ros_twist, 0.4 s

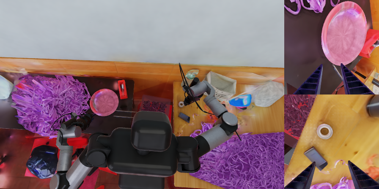R 369 -352 101, -1 0 -100, 53 -85 0, 65. L 213 381 126, 54 -16 -82, 73 -39 56, 39. Camera -1 8 1333, 32 1 -95, 6 -100 1

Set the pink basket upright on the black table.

right_twist: {linear: {x: 0.000, y: 0.000, z: 0.000}, angular: {x: 0.00, y: 0.00, z: 0.00}}
right_gripper: {position: 0.066}
left_twist: {linear: {x: 0.001, y: 0.001, z: 0.000}, angular: {x: 0.00, y: 0.00, z: 0.00}}
left_gripper: {position: 0.040}
